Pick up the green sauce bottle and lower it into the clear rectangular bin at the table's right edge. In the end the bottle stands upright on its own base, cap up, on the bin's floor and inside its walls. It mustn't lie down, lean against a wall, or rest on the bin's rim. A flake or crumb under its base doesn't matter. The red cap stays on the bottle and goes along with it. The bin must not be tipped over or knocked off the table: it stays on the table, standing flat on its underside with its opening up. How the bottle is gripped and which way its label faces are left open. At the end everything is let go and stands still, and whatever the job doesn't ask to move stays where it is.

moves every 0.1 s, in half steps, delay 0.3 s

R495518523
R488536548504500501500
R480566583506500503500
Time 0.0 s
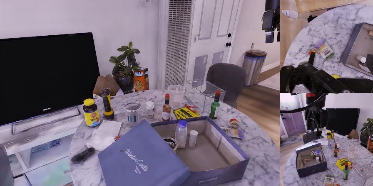C526 R622528396508597478414495450088e658453300

R476590610506500503500
R471606625506498503500
R468614631507498505500
R464614633507498505500
R462612634509498507500
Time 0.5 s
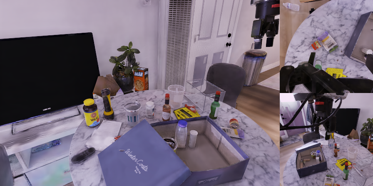C526 R620537407507598483414497450088e654453306

R464614632509498507500
R466618629511498507500
R471626621511500507500
R474634614511500507500
R480632595509498507500
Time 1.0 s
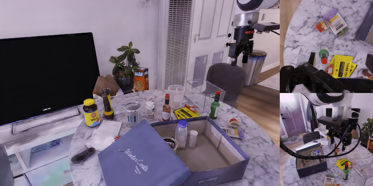C526 R614560429504599490414499449088e642455325

R484628581509498505500
R489604558507498505500
R489584540505498505500
R489546528503498506500
R490518519
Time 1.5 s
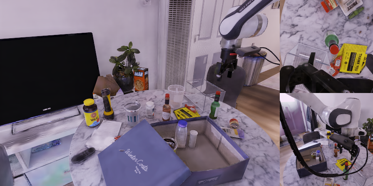C526 R610585445502600497414500449088e632463342

R492498517
R492492513
R493492511
R493494509
R495496507
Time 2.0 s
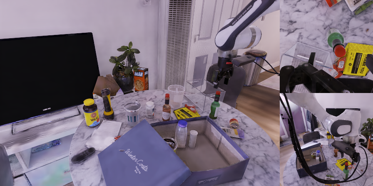C526 R610594448501600499414501449088e629467348

R499498504
hold
hold
hold
hold
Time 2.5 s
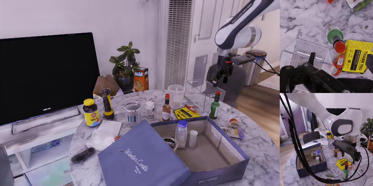C526 R609593449499600499414499448088e629467348

hold
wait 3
R498522498500502498476
R496548497500502498476
R494574497500502498478
R494594501502502500487
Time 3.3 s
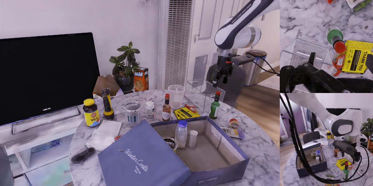C526 R609594449499600499414499448087e629468349

R497592506
R501584508
R503562510
R501542510
R499522510506498501460
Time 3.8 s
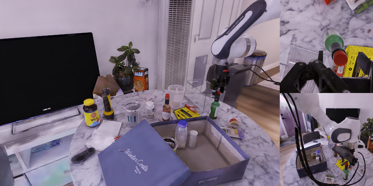C526 R608607448500600497414498449064e626472354

R497508510506498501460
R497500510506498501460
R497498510506500501460
R499498508504500501460
R499498506504500501467
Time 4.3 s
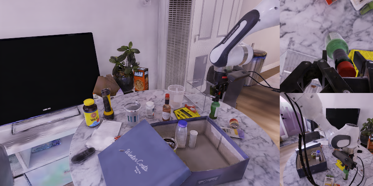C526 R609614448500600497414498449047e624475357

R501476504504500499473
R501454504504500499473
R500408502502500500473
R502364498
R505328495
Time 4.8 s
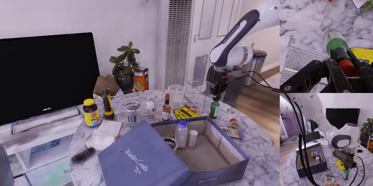C526 R608613449500600498414499449028e625475357

R509310493
R512314502
R516326514497504494490
R521366552497504492490
R523400586499504492490
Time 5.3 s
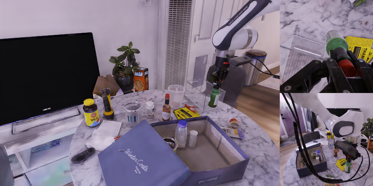C526 R607592452497600500415497447028e628469351

R527450622499504490490
R529488648497502490490
R525520650495502491490
R519536647495500493490
R509538622495500495490
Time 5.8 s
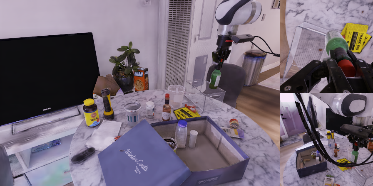C526 R609569464496600501414497448028e631468350

R502530598
R498512565
R495496539
R494486519
R497482508
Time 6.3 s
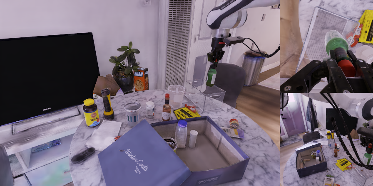C526 R612576485498600500414499449028e628484367

R498482502
R500484500
R502490500
R502494500
hold
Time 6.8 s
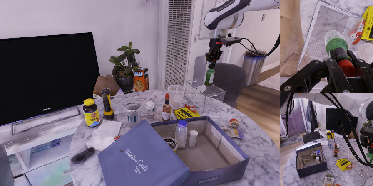C526 R612576489499600499415499448027e628489371

hold
hold
hold
hold
hold
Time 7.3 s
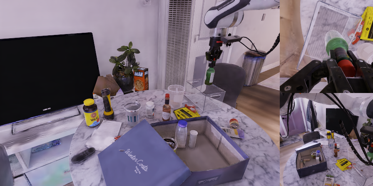C526 R612575489499600499415498448027e628489371

hold
R502524500
R502550500
R502588500
R502616502
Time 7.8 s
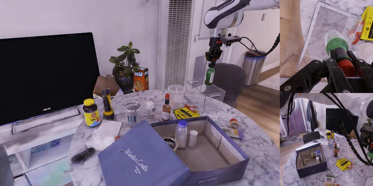C526 R612575489499600499414498449027e628489371

R500634500
R496636499
R492624499
R492608499
R492586499
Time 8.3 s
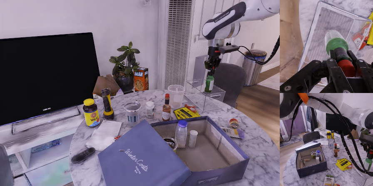C526 R613591489501600497414500449027e626494374

R494570499
R494550499504498503490
R494536501504498503490
R494520499505498505490
R494510499503498506490
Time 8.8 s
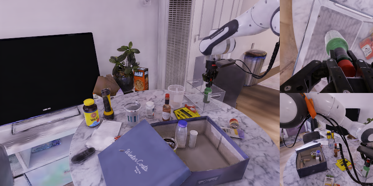C526 R613610489502600497414500449027e625502378

R494506499
R494506497
R494506497
R494506497
R494506497
R495506495
R495506493
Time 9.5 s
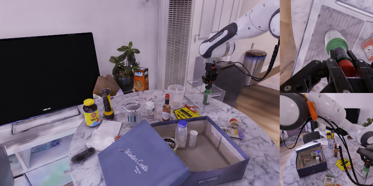C526 R613613489502600498414500449028e625504378

R497506490
R497506490
R495506491
R495506491
R495506491498500500540
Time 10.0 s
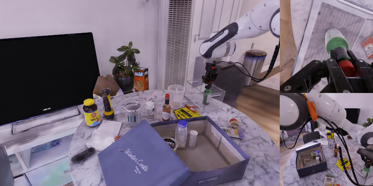C526 R613613490500600500414500449027e625503378

R495504491498500500540
R495504491498500500540
R501500496500500498540
R506480499500500498540
R506464501500500498535
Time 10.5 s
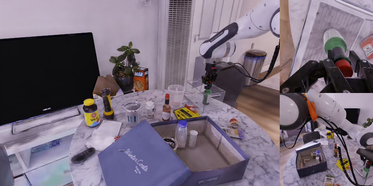C526 R612614489499600499414499449040e625503378

R506434501500500498527
R506408499500500498518
R509392495498500496510
R511386491
R515402488495500495500
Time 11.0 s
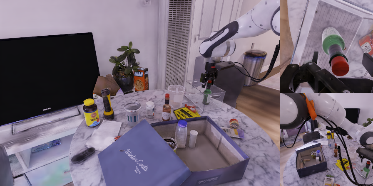C526 R611611489498600500414499448083e626501377

R515420488495500493500
R517452490497500492500
R517474492497500490500
R517490492497500490500
R519496490495500491500
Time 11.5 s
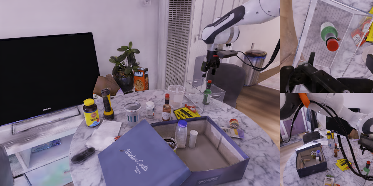C526 R610593490496600501414497449089e627494374

R519494492497500490500
R517494494497500490500
R516492496497500490500
R508492497497502494500
R502492500
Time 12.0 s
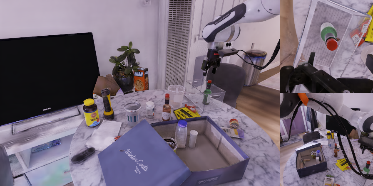C526 R610592489497600500414497448089e627493373

R501494504
R499496504
R499500504
R499502504
R499504504
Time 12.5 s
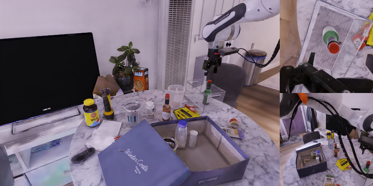C526 R612591488500600499414499448089e627493373

R500504502
R500504502
R500504502
R500504502
R500504502
R500504502
R500504502
R501504504
R499502504
R499500504
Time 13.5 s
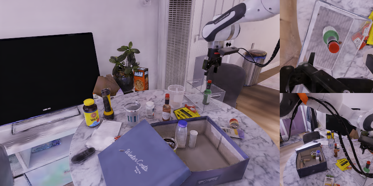C526 R612591488500600498414499449089e627493373

hold
hold
hold
hold
hold
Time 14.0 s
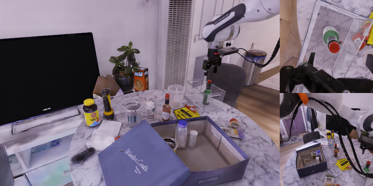C526 R612591488500600499414499449089e626493373

hold
hold
hold
hold
hold
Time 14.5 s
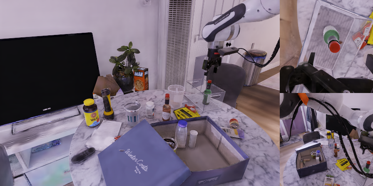C526 R612591489500600499414499449089e627493373

hold
hold
hold
hold
hold
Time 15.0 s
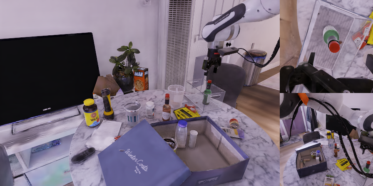C526 R612591489500600499414499449089e627493373

hold
hold
hold
hold
hold
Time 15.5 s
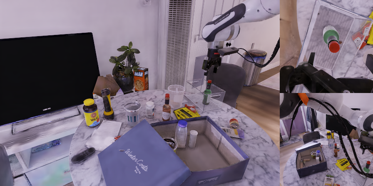C526 R612591489500600499414499449089e627493373

done
